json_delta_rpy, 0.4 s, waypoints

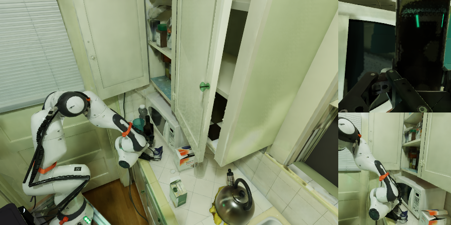R 601 49 115, 92 34 -18, -34 94 0, 54. Camera -77 -654 1006, 64 49 -59, 61 -79 1

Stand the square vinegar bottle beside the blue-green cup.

{"arm": {"position": {"x": -4.3, "y": -1.0, "z": -3.1}, "rotation": {"roll": 0.0, "pitch": 0.5, "yaw": -0.2}, "grip": 1.00}}
